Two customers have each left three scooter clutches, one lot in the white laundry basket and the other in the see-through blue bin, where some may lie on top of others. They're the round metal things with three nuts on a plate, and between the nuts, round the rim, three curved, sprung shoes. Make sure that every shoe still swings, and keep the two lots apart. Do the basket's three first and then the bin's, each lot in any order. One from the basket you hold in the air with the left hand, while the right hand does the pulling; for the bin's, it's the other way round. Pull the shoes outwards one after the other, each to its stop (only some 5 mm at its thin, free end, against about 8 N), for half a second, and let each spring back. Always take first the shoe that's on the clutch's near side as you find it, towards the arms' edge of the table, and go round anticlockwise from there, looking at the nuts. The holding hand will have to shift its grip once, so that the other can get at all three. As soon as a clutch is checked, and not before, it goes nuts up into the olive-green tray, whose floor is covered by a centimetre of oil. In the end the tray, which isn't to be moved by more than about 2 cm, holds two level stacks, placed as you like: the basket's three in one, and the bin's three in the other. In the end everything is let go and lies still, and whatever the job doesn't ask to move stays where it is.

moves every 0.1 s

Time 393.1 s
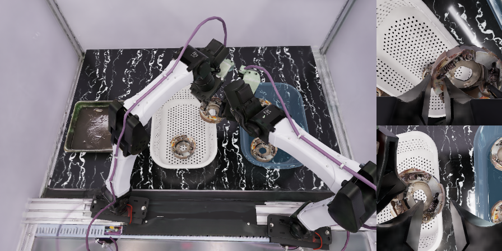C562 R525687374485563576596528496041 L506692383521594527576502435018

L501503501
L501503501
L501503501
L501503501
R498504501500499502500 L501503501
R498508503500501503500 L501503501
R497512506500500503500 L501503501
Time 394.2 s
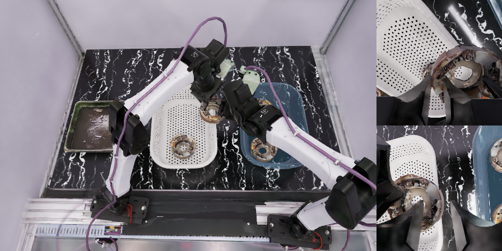C562 R525690377487563577596528493041 L507693383521594527576502435018

R495513505
R495513505
R494515506
R495515504
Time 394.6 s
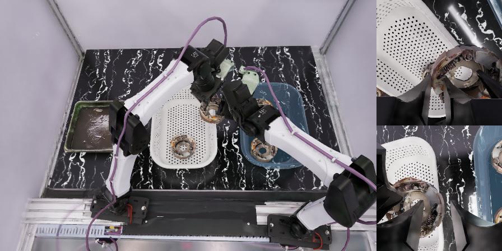C562 R524691378487562577596529493041 L507693383521594527576502435018

R495512503
R496509501
R496507501
R496508500
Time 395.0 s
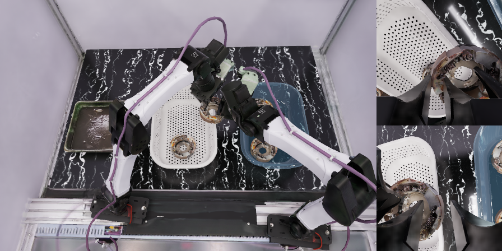C562 R524692379487562577595529493041 L507693383521594527576502435018

R496508500
R497507500
R497505500
R498502500
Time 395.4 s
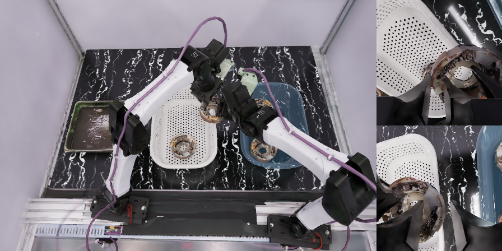C562 R523694379485562577595530494041 L507693383521594527576502435018

hold
hold
hold
hold
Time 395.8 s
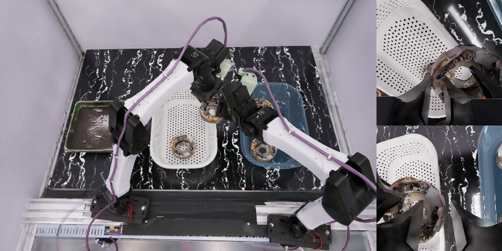C562 R523694379484562577595531494041 L507693383521594527576502435018

R501500500500500500460
R501500500500500500460
R501500500500500500474
R501500499500500499474
R502500500500495500474
R503500502501490500490
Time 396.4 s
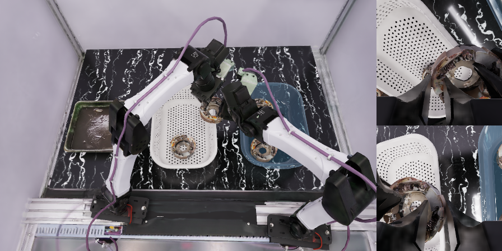C562 R523694379483562577595531496027 L507693383521594527576502435018

R504500503501484500490
R505498502501481499490
R505497500501483498490 L501499498
R503497499502485498490 L500499497
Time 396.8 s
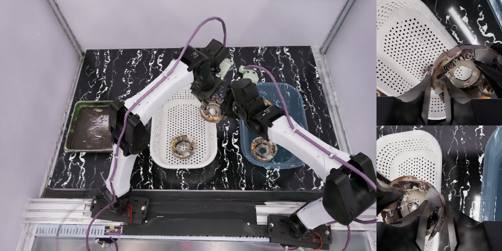C562 R524695381473562574594533508027 L507693384521593528577502437019

R502497497501489498490 L500499496
R502497496502492498490 L499499496
R503496496501493497490 L499499497
R503496496501494497490 L498499497
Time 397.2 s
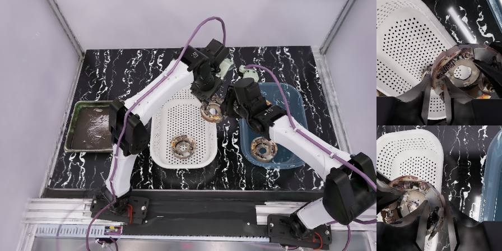C562 R524695382470561573594533511027 L507693384521594528578501437019

R503496496501495497490 L499499498
R503496496501496497490 L499499498
R503496496501497498490 L498499499
R503497496 L498499500
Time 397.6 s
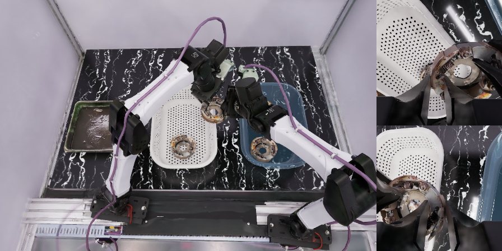C562 R524695381468561572594531515027 L507693383522594526577500436020

R502497497 L498499501
R500497499 L497499503
R499498500 L496499504
R499498500 L496499504
R496488501503506503490 L494504504501500503490
R493477503505512505490 L493510503500500505490
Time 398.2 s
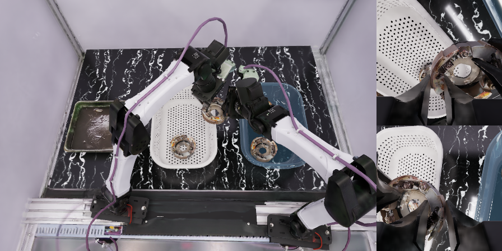C562 R525695380469562572594531515027 L508693382523594525576499435020

R493478502504518505490 L493510503500500505490
R493478502504523506490 L492509504500498505490
R494477505504522506490 L493509505499496504490
R496477509505519506490 L495508507499494502490
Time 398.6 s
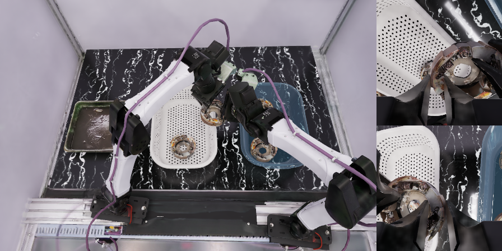C562 R524695377477563574595530504027 L507694381523595522571499430020

R496477512506515506490 L496507509499494501522
R496477514507512506490 L496507510499493501522
R496478514507511507490 L495503511499493502520
R491472518509510510475 L493503510499493504500
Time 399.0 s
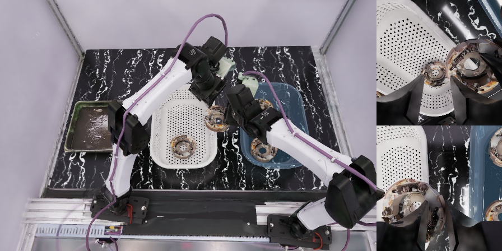C562 R527699374485570570597522499025 L507689382527593524572497430040

R485464524513510513476 L491498508497492504500
R481460526515511515476 L489497506496491505500
R481459523516515515490 L487502501494484503500
R483461519515518513490 L485509495492477501500
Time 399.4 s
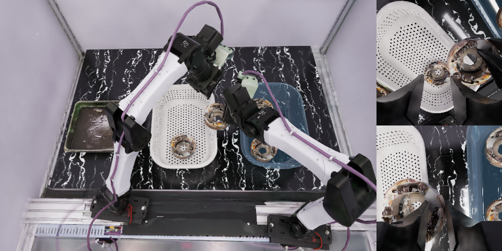C562 R526696376490567574597523493025 L505682385529592527574496433040

R488471512512520510490 L484514486491472498500
R494482506509522507490 L484508482492468494500
R501491501506523504490 L489501483495466490500
R505496498504523502490 L495498487497464487500
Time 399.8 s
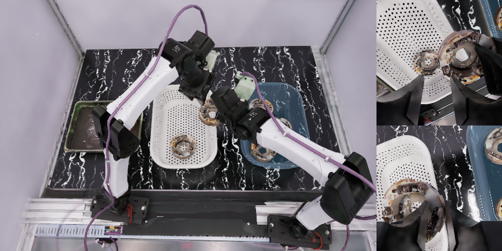C562 R523693374500563577595525480025 L500681378528592527586488450040

R507495498504523502490 L501506490496465488500
R508492499506522502490 L504515492495467490500
R508491501507520502490 L507519496494471492500
R508491502507519502490 L508521498494473493500
